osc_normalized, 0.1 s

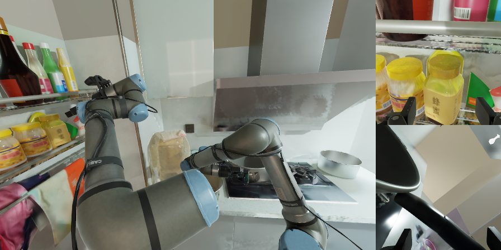R 416 -259 191, -12 -99 -1, -61 7 79, 88. L 180 548 658, -16 93 -33, 98 17 0, 71. Camera -337 1 757, 95 12 -30, 11 -99 -6

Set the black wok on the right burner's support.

[-0.004, -0.023, -0.001, 0.000, 0.000, 0.000, -1.00, 0.000, 0.000, 0.000, 0.000, 0.000, 0.000, -0.65]
